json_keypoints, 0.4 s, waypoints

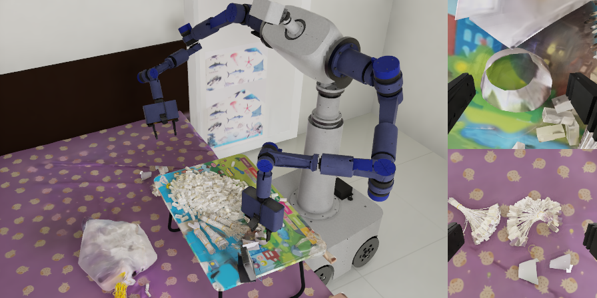R 458 -383 267, 12 53 -84, 97 -23 -1, 82. L 519 398 311, 1 0 -100, 18 -98 0, 60. Camera 1279 1296 1452, -46 -68 -56, -83 56 0
{"right": {"points": [444.2, -446.4, 367.8, 408.7, -371.4, 267.3, 507.5, -394.7, 266.3]}, "left": {"points": [517.6, 397.5, 430.6, 526.3, 358.7, 310.5, 512.0, 437.3, 310.7]}}

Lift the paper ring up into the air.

{"right": {"points": [443.5, -447.0, 367.1, 408.3, -371.9, 266.7, 507.1, -395.4, 265.8]}, "left": {"points": [517.8, 397.2, 418.6, 525.6, 362.0, 298.4, 512.7, 434.1, 298.7]}}
